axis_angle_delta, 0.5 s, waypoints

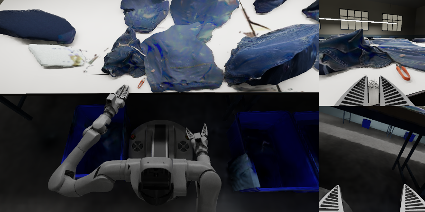R 353 -257 -163, 91 1 -41, 13 -95 27, 119. L 576 227 12, 93 -34 -11, -34 -94 -1, 22. Camera -154 -37 990, 51 3 -86, 1 -100 -3

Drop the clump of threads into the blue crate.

right gripper: 11.9
left position: -1.4 0.4 4.6; rotation: 0.65 -0.36 -0.67 0.2; gripper: 2.0
